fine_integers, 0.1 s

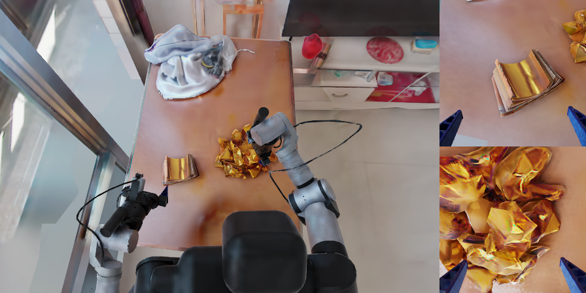R 491 -97 151, 14 2 -99, -90 -41 -14, 91. L 342 312 217, 78 -23 -58, -27 -96 3, 103. Camera 47 46 1258, 39 1 -92, -2 -100 -2
49110,-9743,15127,-25585,16476,-1668,9080,34192,31240,21742,26446,-3414,13604,10340

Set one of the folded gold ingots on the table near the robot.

49361,-9263,14831,-25234,17059,-1079,9034,34191,31240,21742,26446,-3414,13604,10340
